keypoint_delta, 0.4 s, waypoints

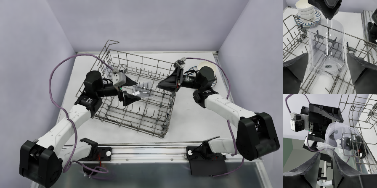R 89 554 374, -98 -4 18, -1 99 16, 26. L -21 579 352, 98 7 18, 18 0 -98, 73. Camera 856, 0 87 50, 100 0 0

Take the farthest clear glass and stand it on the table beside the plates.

R452498502499495484497504485 L500500500492501540507502460
